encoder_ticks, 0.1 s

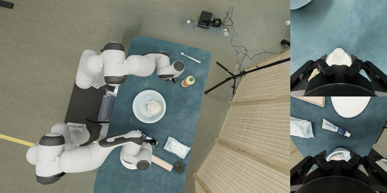R joints 24 4 -10 -129 26 133 37, 507 -68 207, -3 30 -95, -100 -8 0, 85. L joints 5 29 14 -119 -11 146 122, 555 441 57, 0 0 -100, -64 77 1, 85. Camera 435 122 1437, -2 7 -100, 95 30 0
2323,2094,1936,576,2339,3563,2470,85,2107,2375,2204,697,1918,3709,3432,85

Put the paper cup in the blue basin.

2323,2095,1936,576,2339,3563,2470,85,2110,2380,2202,706,1917,3706,3440,85
